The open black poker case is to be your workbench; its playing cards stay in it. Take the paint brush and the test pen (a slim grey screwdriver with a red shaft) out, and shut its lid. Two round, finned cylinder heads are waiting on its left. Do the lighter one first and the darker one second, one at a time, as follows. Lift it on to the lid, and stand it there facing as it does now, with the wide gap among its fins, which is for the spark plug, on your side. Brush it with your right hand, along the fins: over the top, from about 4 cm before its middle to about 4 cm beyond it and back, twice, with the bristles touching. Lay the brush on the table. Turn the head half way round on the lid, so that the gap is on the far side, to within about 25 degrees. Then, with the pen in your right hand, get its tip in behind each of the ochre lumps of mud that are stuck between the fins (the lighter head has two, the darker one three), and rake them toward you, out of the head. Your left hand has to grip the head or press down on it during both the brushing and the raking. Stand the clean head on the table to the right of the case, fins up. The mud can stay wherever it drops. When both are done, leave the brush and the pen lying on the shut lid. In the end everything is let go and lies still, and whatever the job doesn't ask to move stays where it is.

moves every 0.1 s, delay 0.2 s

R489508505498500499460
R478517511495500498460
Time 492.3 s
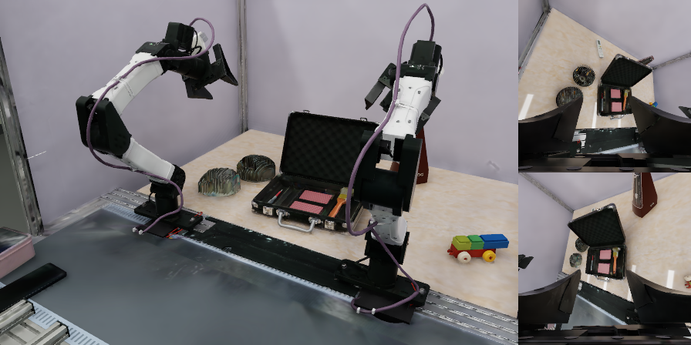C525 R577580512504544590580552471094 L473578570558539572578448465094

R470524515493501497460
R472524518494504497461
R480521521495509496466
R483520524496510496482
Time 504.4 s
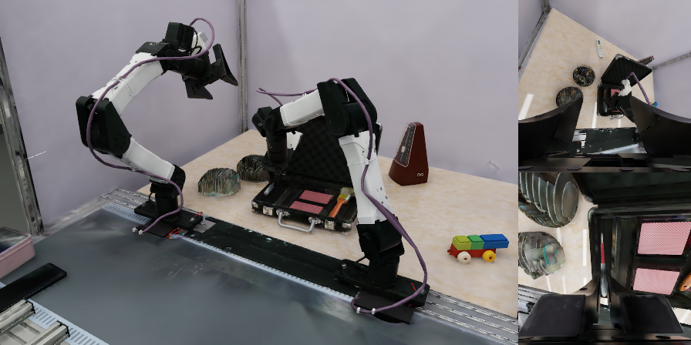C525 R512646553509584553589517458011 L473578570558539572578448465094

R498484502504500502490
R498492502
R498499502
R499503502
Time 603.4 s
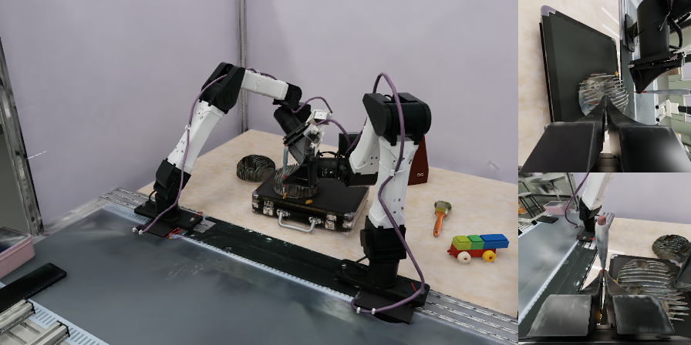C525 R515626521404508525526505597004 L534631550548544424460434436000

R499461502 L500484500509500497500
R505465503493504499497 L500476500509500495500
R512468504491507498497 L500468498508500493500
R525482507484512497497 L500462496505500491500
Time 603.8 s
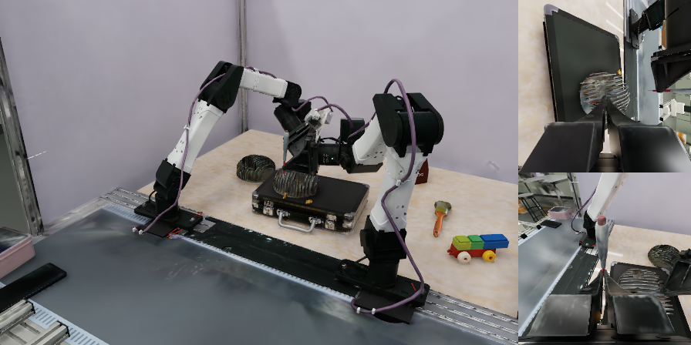C525 R515615520403506525525501597004 L533631552548550427459439432000

R537496510479517497497 L499457492502500490500
R546505513475520496497 L495458491498494497500
R547508512474521496497 L491463492495488504500
R546506511475521496497 L486470494491482511500
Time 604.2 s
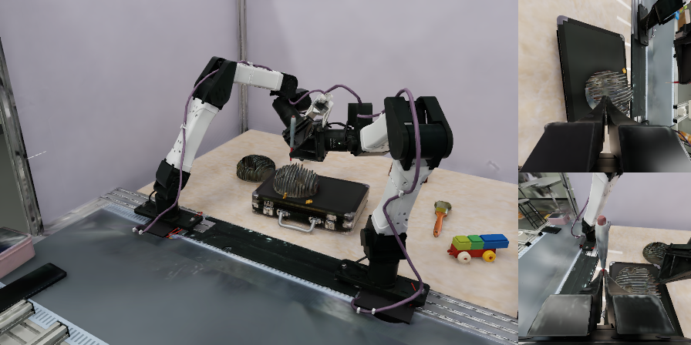C525 R521608521406510533534509594004 L534626554551555434456450425000

R546504509476520496497 L484474496489478514500
R547504507477520496497 L484477497488477516500
R547504507477520496497 L484477497488476516500
R547506506477520495497 L485477496489476516500
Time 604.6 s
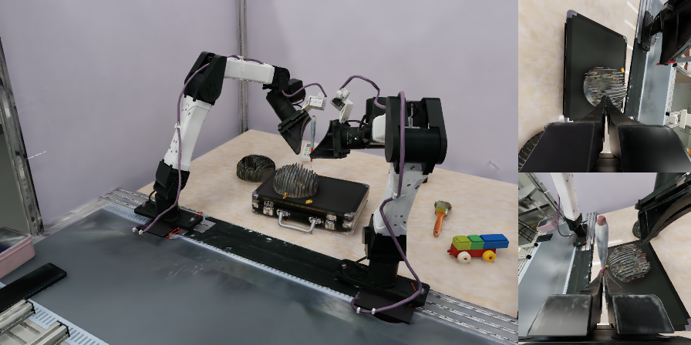C525 R537609525416523549554529579004 L529623557555561443476447419000

R546507505476520495497 L484478495489476516500
R547509505475520495497 L484478495489476516500
R547511505474520496497 L485479496489476516500
R548510504475520496497 L484480496489475516500
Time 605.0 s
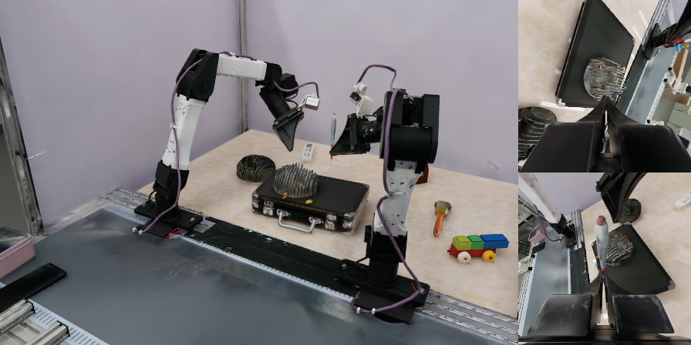C525 R549609527426534558568538563004 L525621559556568453500443418000

R548510503475519496497 L483481495488475517500
R546511502476519495497 L480485500490475517500
R543513501476519495497 L478489505491476518500
R536520498476519495497 L476495513494476518500
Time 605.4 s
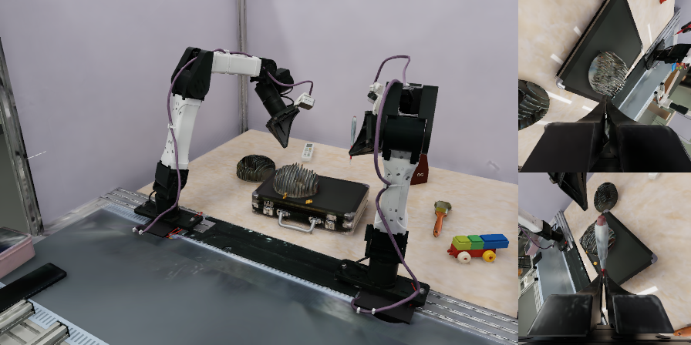C525 R565611530441551563580547537004 L520620563553577465531444424000

R531525496476520496497 L475499519496477518500
R523521496481516497497 L482496513496483513500
R521522497481517497497 L484499515497483512500
R522525498481518496497 L485502518497483513500
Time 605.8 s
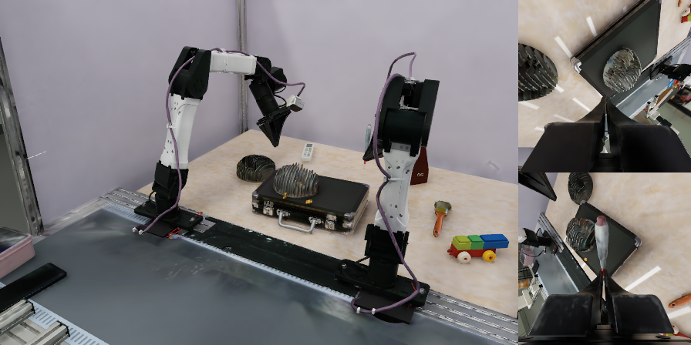C525 R573617529453566559587547515004 L512623571545586477556453432000

R519521500484516497497 L489501513497486510500
R519524499483517496497 L488503518497484511500
R519526499482517495497 L486504520498483512500
R516522499485515496497 L490500515498485510500
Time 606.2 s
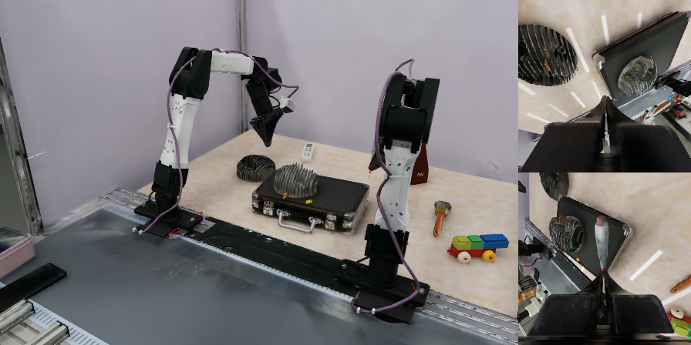C525 R577623529463576554589545498004 L507627579537592486569463439000

R517526499483516496497 L488503518499483511500
R517528499482517495497 L487505520499482512500
R515523499485515496497 L491502515499485509500
R516526499483515495497 L491507519499483510500
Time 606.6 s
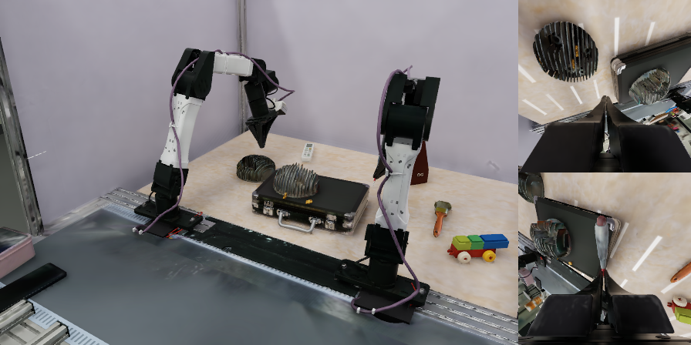C525 R581630528473584547590540480004 L502631587527596495581475447000

R518526499483516494497 L490510520500482511500
R516521500486514494497 L496506515500485508500
R517523500484515494497 L496510519501483509500
R519522501483516493497 L497513522503481510500
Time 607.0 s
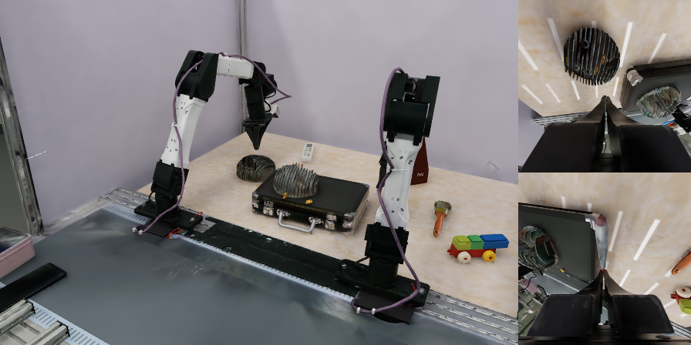C525 R584637527480591537588533466004 L498636595516599501589486457000

R517518502486514494497 L501509519503484508500
R517523499483515493497 L503503511501488504500
R518525495481516492497 L505496502500492500500
R519527496479516492497 L507490499499494497500
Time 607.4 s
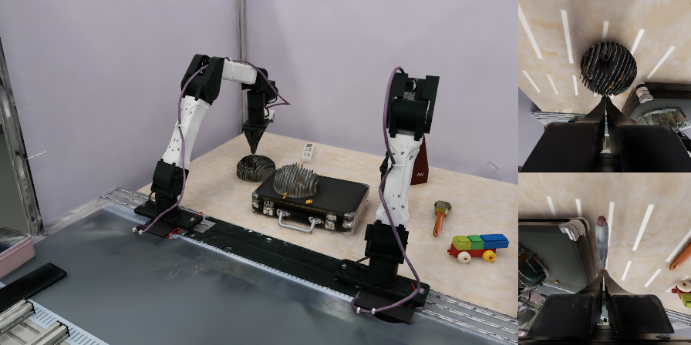C525 R588645527488596525585523452004 L494643602503600506595499469000

R518528495479515493497 L508489498499495497500
R514521494482513494497 L508489497498496496500
R510516493486509496497 L509489496498496496500
R507512494488506497497 L508490495498497497500
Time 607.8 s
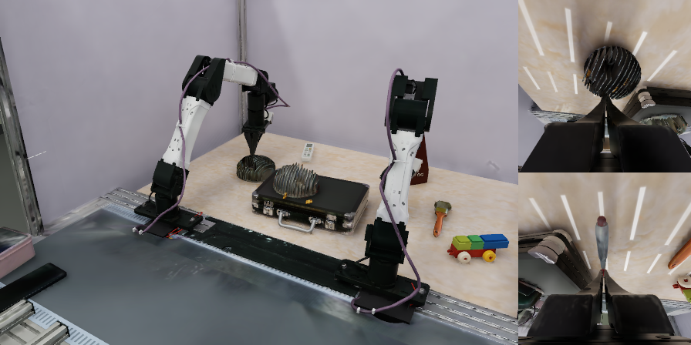C525 R591654527495599509579510440004 L494643603502600508596500471000

R505511495490504498497 L505494492497498498500
R505509495491504498497 L502497491496499499500
R503508495492503499497 L501499493497500500500
R504507496492503499497 L501499496
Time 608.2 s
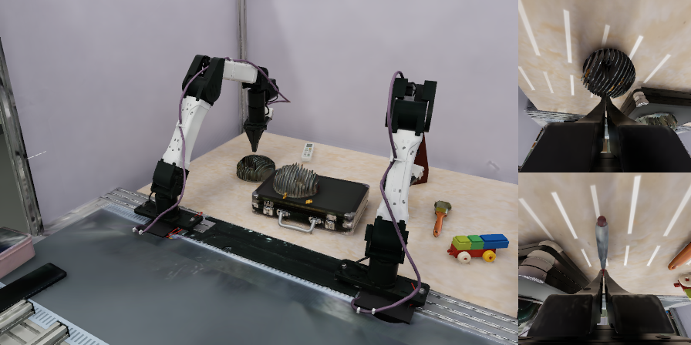C525 R592658527496600503577505437004 L496641603504600508597498475000

R504508497492503499497 L501499498
R504510496491503500497
R503509494492502500497
R503506494493502499497
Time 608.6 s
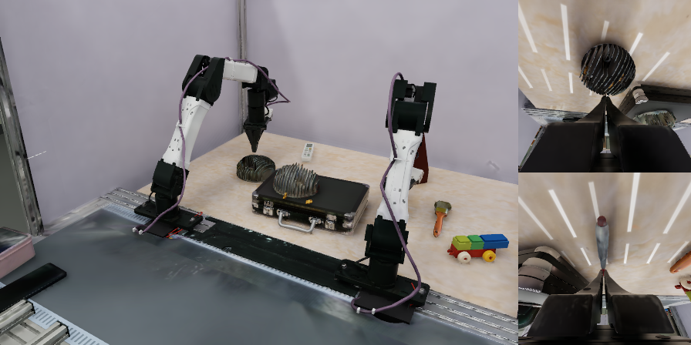C525 R592660527495600501577504436004 L495640602504600506597498475000

R503502494494502499497
R503500494495502498497
R503500494495502498497
R503500494495502498497
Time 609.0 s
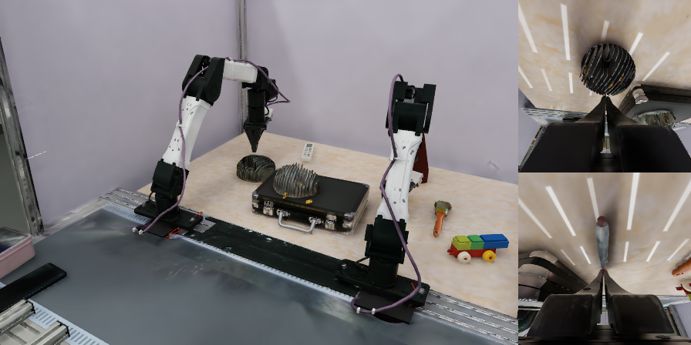C525 R592661527495600499577504436004 L495640602504600506597498475000

R503500495495502499497
R502501497496502499497
R501501497497501500497
R500501497
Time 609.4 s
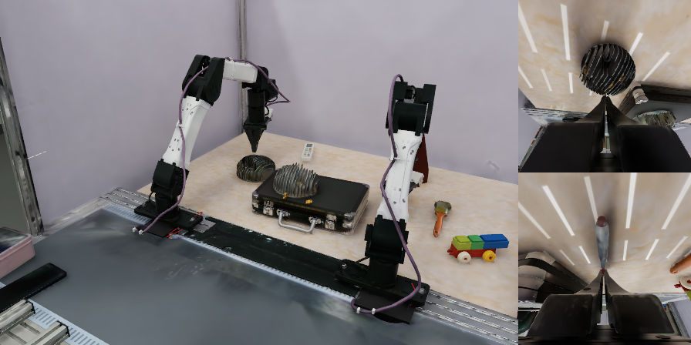C525 R593661526496600496576501435004 L495640602504600506597498475000

hold
hold
hold
hold
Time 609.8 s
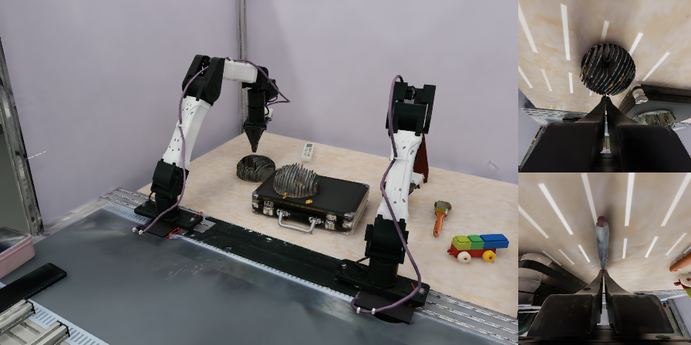C525 R593662526496600494576499435004 L495640602504600506597498475000

R500499501501500500540 L501500501500501499540
R500499501501500500540 L500500501500501499540
R500488501501500500540 L500500501500500499540
R500478501501500500535 L500500501500500500540
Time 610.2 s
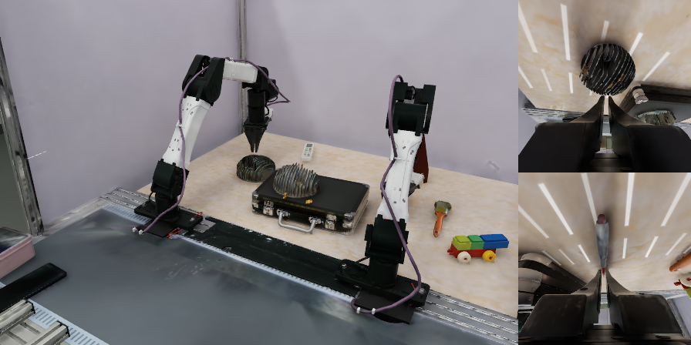C525 R593662526496600494576499435042 L496640601504600506597498475038

R500464501501500500531 L500500501500500500540
R500452501501500500519 L499500500500500500528
R500458500 L499500500500500500507
R499453498
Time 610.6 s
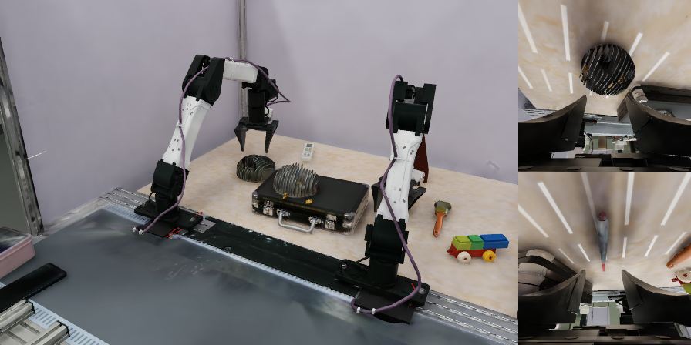C525 R593658526495600493576499435076 L496640602504600506597498475080

R498451495
R497460494
R498455495
R497451493
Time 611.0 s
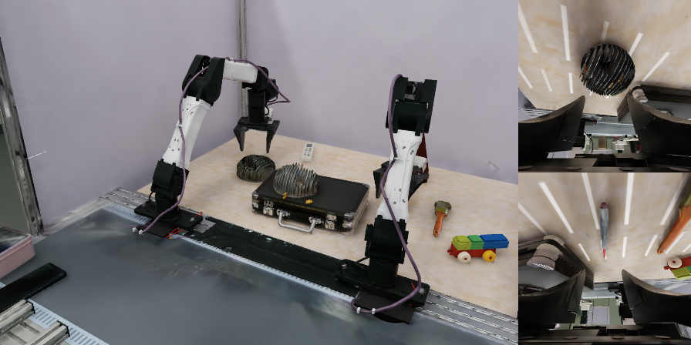C525 R594646528495600493576499435076 L496640602504600506597497475084

R497459494
R497455494
R496452492
R496460493
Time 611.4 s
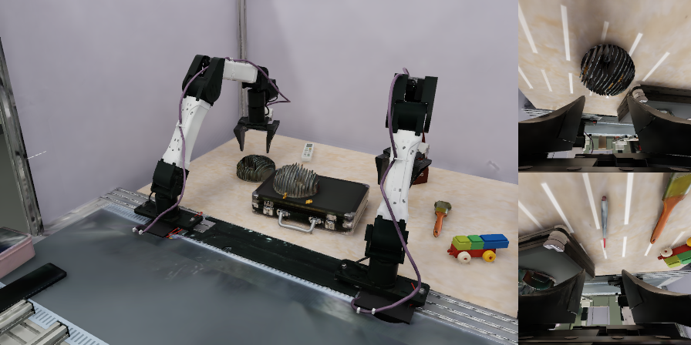C525 R594636528496600494576499435076 L496640602504600506597497475084

R487463497503497499500
R476470496503494499500
R463476501505489499500
R457478507510486498500
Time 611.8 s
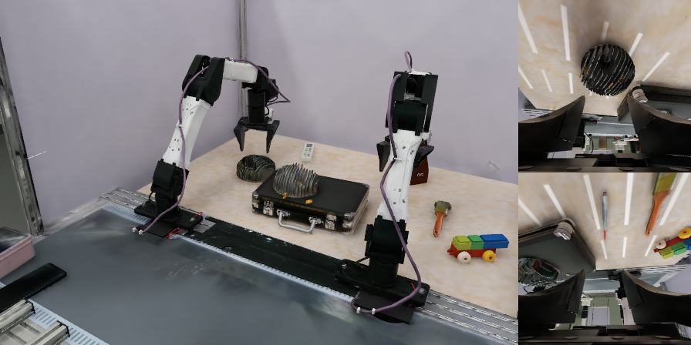C525 R592628528496600494577499436076 L496640602504600506597497475084

R457482509512486498500
R458488510512487498500
R458494512512487498500
R459498513512487498500
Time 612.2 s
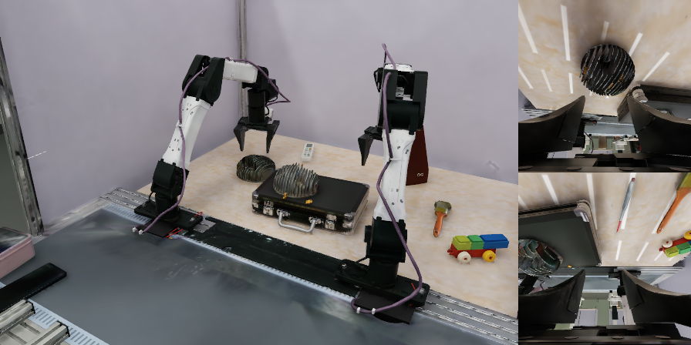C525 R578623530498600500586502450076 L496640602504600506597497475084

R458499515512487498500
R458497515513487498500
R460495516514487498500
R459495516515487498500
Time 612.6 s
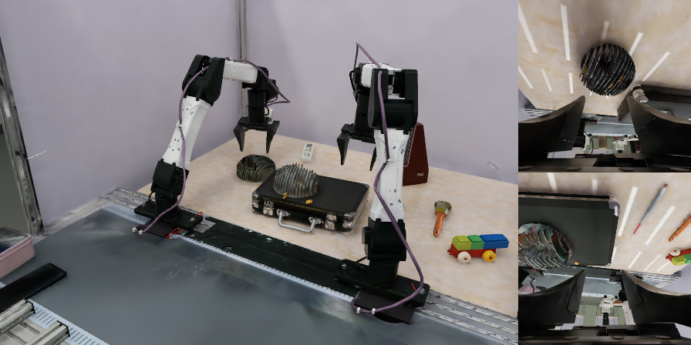C525 R564624534498600506593504464076 L496641602504600506597498475084

R459495517515486498500
R460494517515487498500
R459494518514487498500
R460495518514487498500
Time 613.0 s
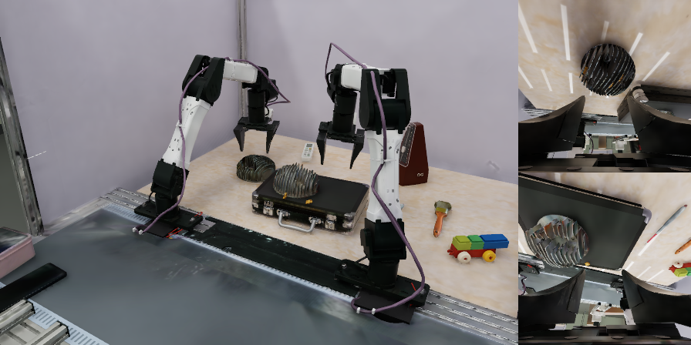C525 R551624538498599515598505479076 L496641602504600506597498475084

R462495519514487499500
R473495518512490499500
R477496519511492500500
R480497518510492499500
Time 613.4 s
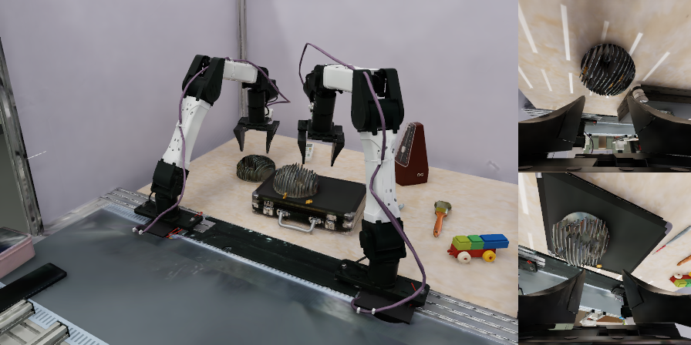C525 R538624540497597523600505493076 L496641602504600506597498475084

R480497519510492499500
R480498517509492499500
R482498516508493500500
R486497516508494500500
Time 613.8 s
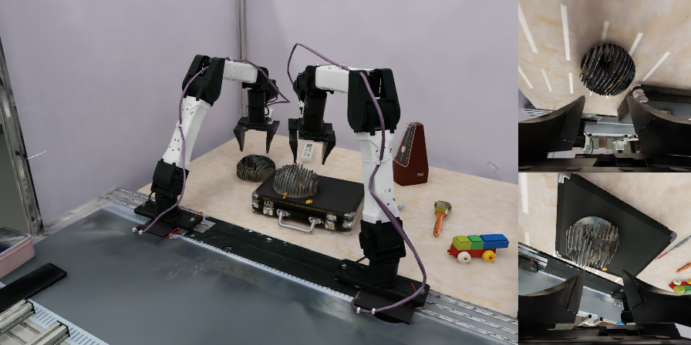C525 R534624541497596527600504498076 L496641602504600506597498475084

R488497515507495500500
R488496515507495500500
R487496514507495500500
R487497514507495500500
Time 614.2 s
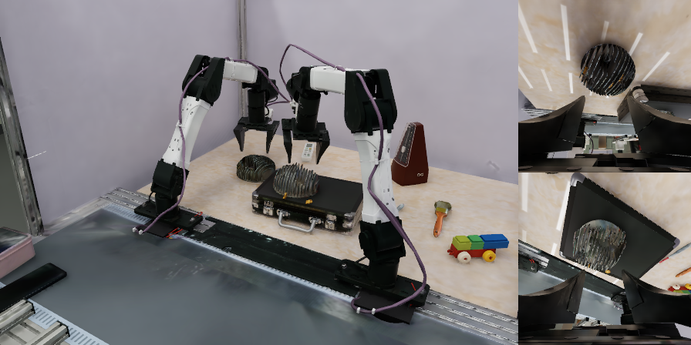C525 R530624543496596529600503503076 L496641602504600506597498475084

R491497512507496500500
R493497512506496500500
R496497511506497500500
R496497511505497500500
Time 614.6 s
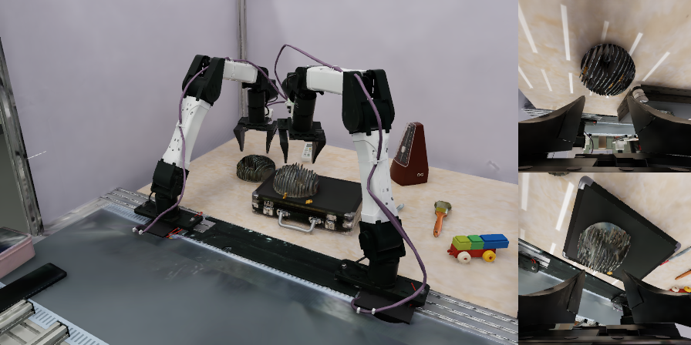C525 R528624544495595531600503505076 L496641602504600506597498475084

R496497510505498500500
R496497510505498501500
R496497509505498501500
R497498507503499501500
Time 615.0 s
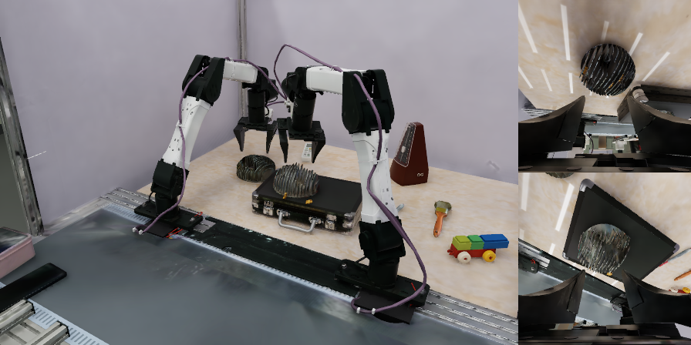C525 R528624545495595532600503506076 L496641602504600506597498475084

R499499504
hold
hold
hold
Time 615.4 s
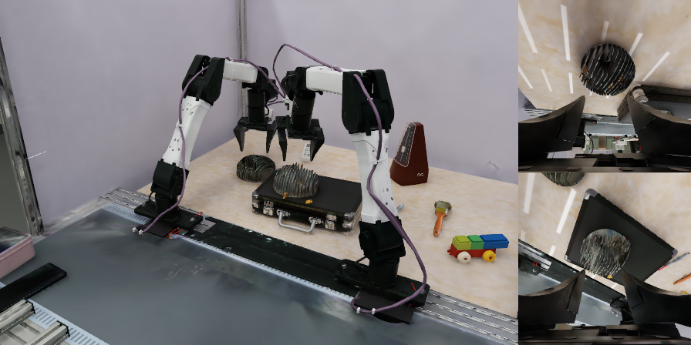C525 R527623547494594535600503508076 L496640602504600506597497475084

hold
R499506500498499499500
R499511500497499498500
R499516500496499498500
R499518499495499497500
R499517499495499498500
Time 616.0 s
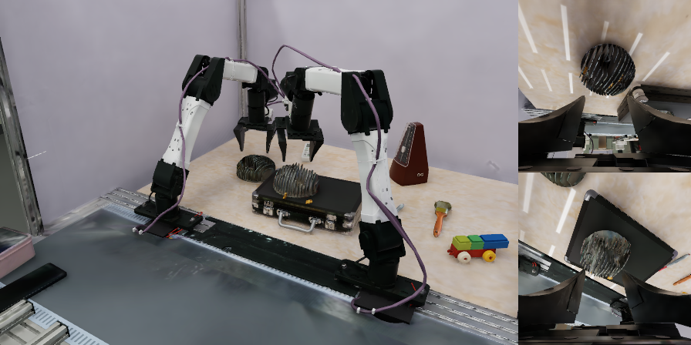C525 R527625547495594534600503508076 L496640602504600506597497475084

R500515498495499498500
R500512498496499498500
R500506498
R500505497
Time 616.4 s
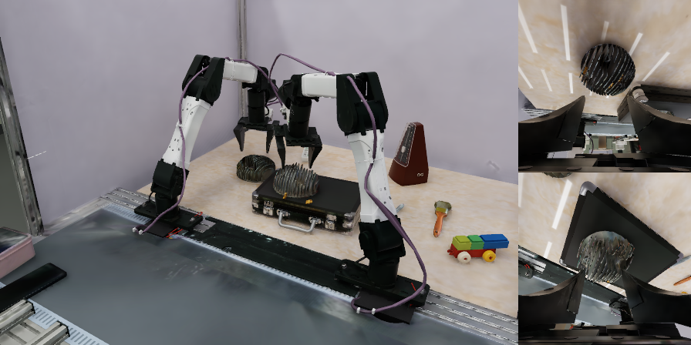C525 R526631547497596529600501509076 L496640602504600506597497475084

R500506497497500499500
R501508497497500499500
R501510496496500499500
R501508496497500499500
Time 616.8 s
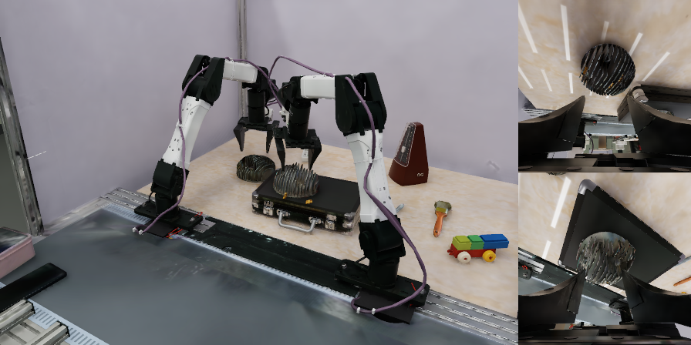C525 R526632548497596528600500509076 L496640602504600506597497475084

R501505496
R501503496
R501503496
R501503496
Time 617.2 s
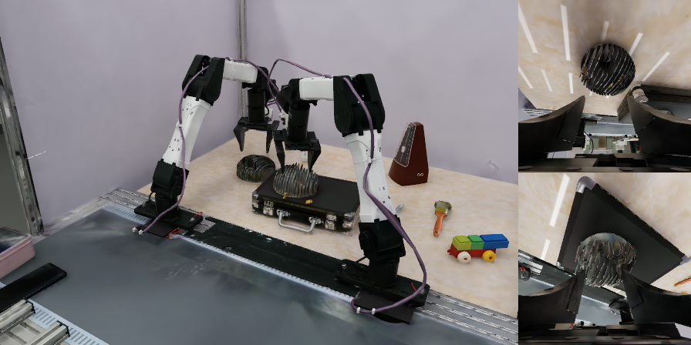C525 R526633548498596527600500509076 L496640602504600506597497475084

R501503496
R501503496
R501503496
R501502496
R501503496
R501502496
R501502496
R500500498
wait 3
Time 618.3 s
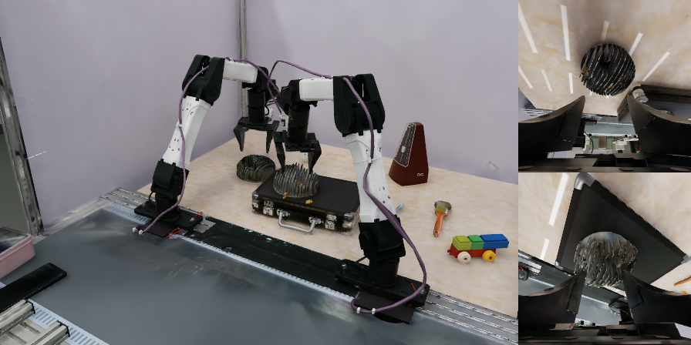C525 R526634547498597526600499509076 L496640602504600506597497475084

R500499499499500500460 L502504500
R500499499499500500460 L503507500499500501500
R500499499499500500460 L504511500498499502500
R500499500500500500460 L505514501497499502500
R500487500503500502460 L505518500496498503500
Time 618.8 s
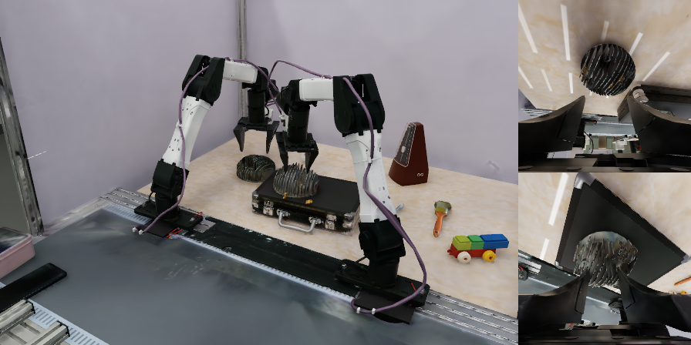C525 R526634547498597525600499509059 L496641601504600506597498475084

R500475500506500503460 L506521500496498503500
R502466498509500504490 L506524500495498503500
R505456496512501505490 L505524500496499503500
R516457486512503505490 L505523500496499503500
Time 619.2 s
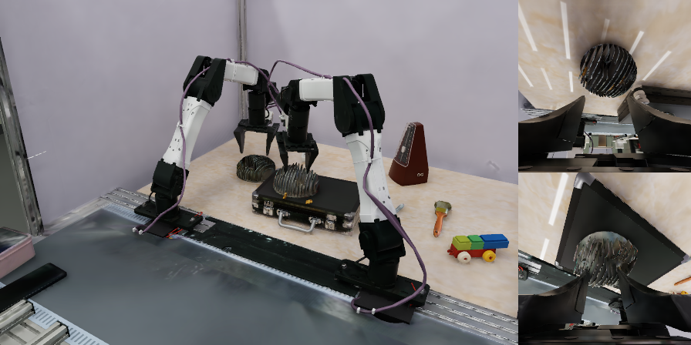C525 R526634547498597525600499509059 L496644601502600503597499475084

R526458479512506505490 L505523500497499503500
R533461476512508505490 L505523499496499503500
R526465489512508505490 L504520499497499502500
R526471493512509504490 L504517499497499502500
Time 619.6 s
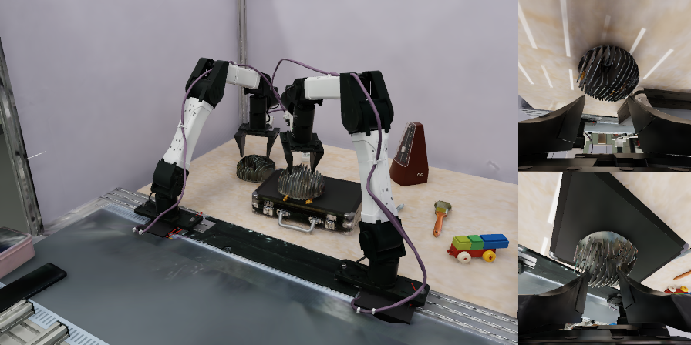C525 R532630537499597525600499508059 L496647601501600502597499475084

R526475492512509504490 L503514499498499502500
R531480484510509503490 L502514498497499502500
R527477487510508503490 L502514498497499502500
R528475489511509503490 L502514498497499502500
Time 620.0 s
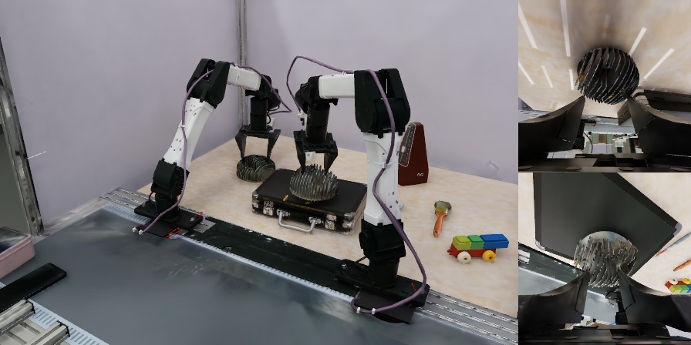C525 R540629530500597525600499501059 L496648601501600502597499475084

R529477488512509502490 L502513498497499502500
R534481482510509502490 L502508499
R528482487510508502490 L502502500
R528482487510508501490 L501498501
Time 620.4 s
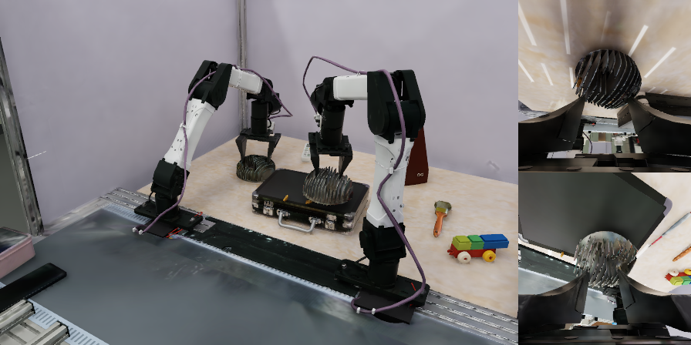C525 R549628522502597526600499493059 L496652600499600499597501476084

R528484486509507501490 L501498501
R533486480508508500490 L501498501
R529486486508506500490 L501498501
R529486484508505500490 L501498501
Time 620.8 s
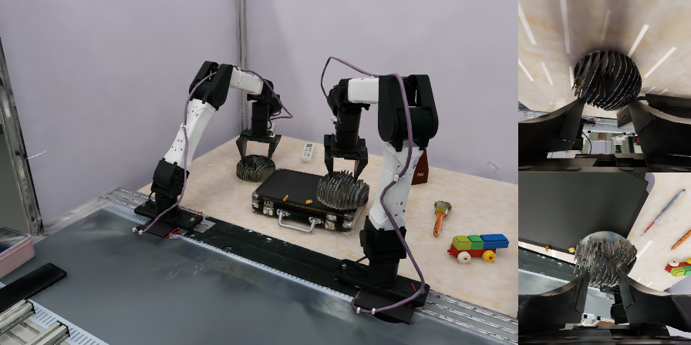C525 R558627515505596526599500484059 L497652600499600499597501476084

R529488482508505500490 L501498501
R534490478507506500490
R528489483507505500490
R527490483506504499490
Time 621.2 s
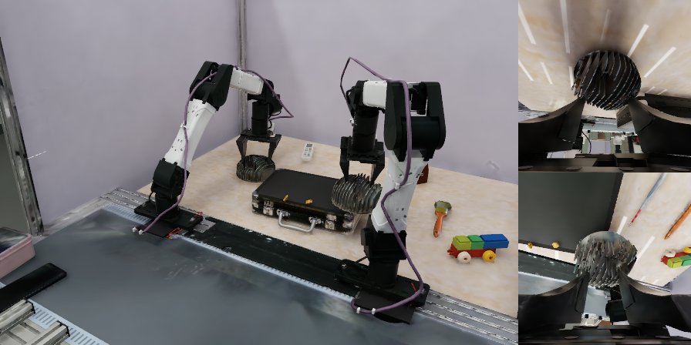C525 R568626508507596527597499476059 L497651601499600499597501476084

R527492482506504499490
R533495478506505499490
R526494484506504499490
R519503492508501498490
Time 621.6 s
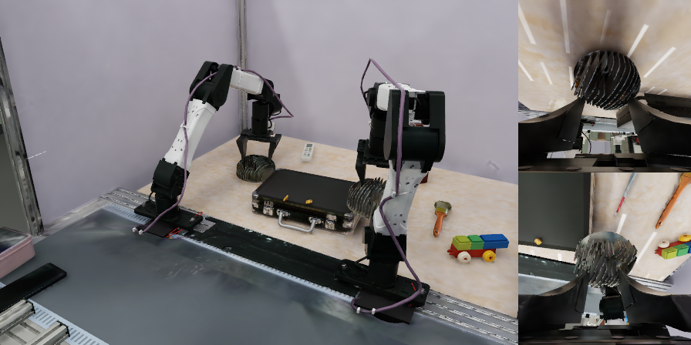C525 R576626500509596526595500469059 L497651601499600499597501476084

R513514501511498497490
R510528508514498497490
R510532516517499496490
R510518524518499495490
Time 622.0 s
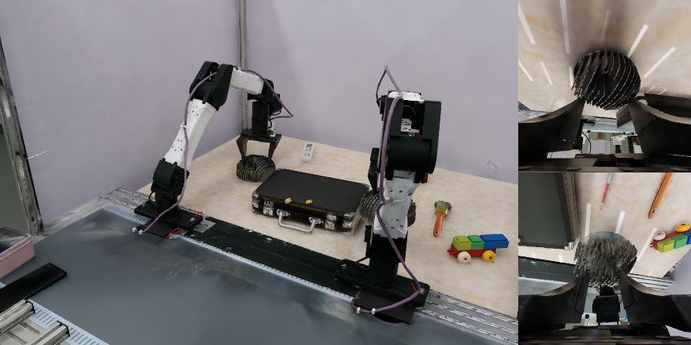C525 R580632493510596525594499466059 L497651601499600499597501476084

R510512530518499495490
R511508533518499495490
R510505530517500496490
R508504523512500497490
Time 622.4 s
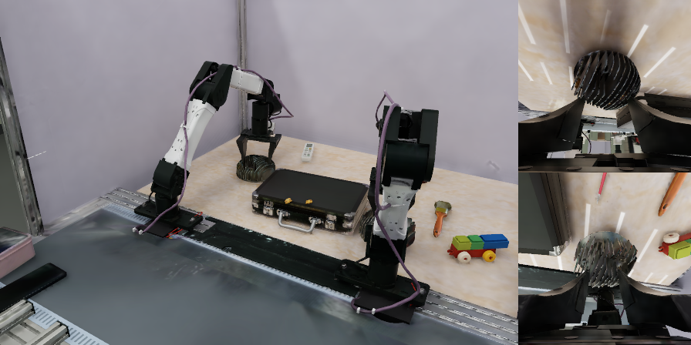C525 R581642493511595529594499467059 L497651601499600499597501476084

R507501519508500498490
R506501517505500499490
R506505514503500500490
R505502513504500500490
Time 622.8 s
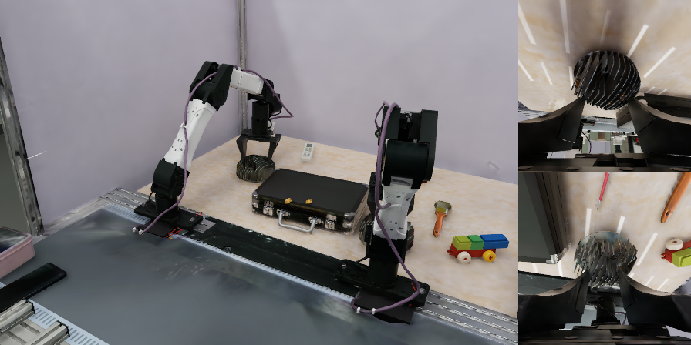C525 R581645494511595529594499467059 L497651601499600499597501476084

R505501513504500500490
R505501513504500499490
R505502512503500500490
R505503511502500500490
